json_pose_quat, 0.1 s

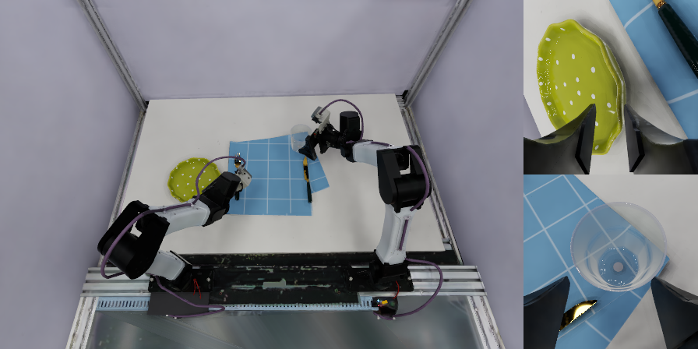R 484 -119 71, 51 76 -41, 82 -58 -5, 88. L 303 222 45, 76 12 -64, -45 -62 -64, 29. Camera -162 26 955, 50 3 -87, 0 -100 -3
{"right": {"position": [0.484, -0.119, 0.071], "rotation": [0.268, -0.750, -0.375, -0.474], "gripper": 0.088}, "left": {"position": [0.303, 0.222, 0.045], "rotation": [0.231, -0.827, 0.369, -0.355], "gripper": 0.029}}

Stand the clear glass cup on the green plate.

{"right": {"position": [0.501, -0.108, 0.064], "rotation": [0.255, -0.747, -0.369, -0.491], "gripper": 0.089}, "left": {"position": [0.292, 0.214, 0.070], "rotation": [0.222, -0.833, 0.369, -0.348], "gripper": 0.030}}
